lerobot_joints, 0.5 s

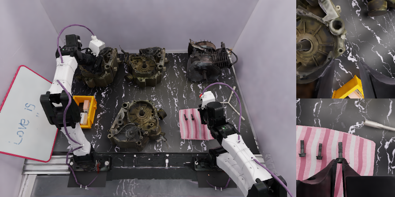R joints 16 41 20 -18 9 -5, 238 -272 85, 79 4 -61, 19 -96 19, 10. L joints 5 108 104 -54 28 37, 453 288 200, 52 -42 -74, -63 -77 0, 40. Camera -183 18 949, 51 0 -86, 0 -100 0
{"right_j1.pos": 15.8, "right_j2.pos": 40.9, "right_j3.pos": 20.0, "right_j4.pos": -18.2, "right_j5.pos": 9.0, "right_j6.pos": -4.6, "right_grip.pos": 12, "left_j1.pos": 5.2, "left_j2.pos": 107.7, "left_j3.pos": 104.5, "left_j4.pos": -54.4, "left_j5.pos": 27.7, "left_j6.pos": 37.3, "left_grip.pos": 47}

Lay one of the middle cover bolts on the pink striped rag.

{"right_j1.pos": 26.0, "right_j2.pos": 34.4, "right_j3.pos": 19.9, "right_j4.pos": -31.3, "right_j5.pos": 9.3, "right_j6.pos": 12.4, "right_grip.pos": 0, "left_j1.pos": 5.2, "left_j2.pos": 107.7, "left_j3.pos": 104.5, "left_j4.pos": -54.4, "left_j5.pos": 27.7, "left_j6.pos": 37.3, "left_grip.pos": 47}
